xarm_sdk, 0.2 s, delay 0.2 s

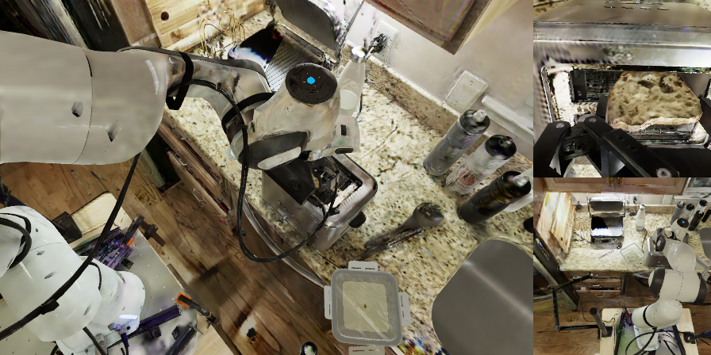R 520 -143 222, 19 3 -98, -1 100 2, 81. Camera 196 -345 872, 32 35 -88, 73 -68 0
arm.set_servo_cartesian([520.1, -142.9, 221.7, 178.6, 10.9, -179.6])
arm.set_gripper_position(784)

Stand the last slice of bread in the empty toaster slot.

arm.set_servo_cartesian([524.8, -151.4, 193.5, 180.3, 5.0, -181.0])
arm.set_gripper_position(780)
